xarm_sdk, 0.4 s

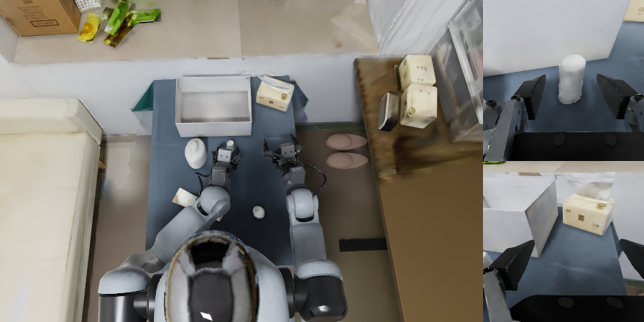R 532 -201 120, 94 16 -30, 16 -99 -1, 98. L 531 -21 38, 86 -19 -47, -21 -98 1, 63. Camera 24 -37 1258, 34 -2 -94, -4 -100 1
right.set_servo_cartesian([532.0, -200.9, 120.4, -177.6, -72.8, 7.2])
right.set_gripper_position(850)
left.set_servo_cartesian([530.5, -21.3, 38.3, 179.1, -62.2, -11.2])
left.set_gripper_position(547)

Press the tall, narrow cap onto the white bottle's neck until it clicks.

left.set_servo_cartesian([531.5, -22.2, 36.9, 179.6, -62.2, -11.8])
left.set_gripper_position(0)
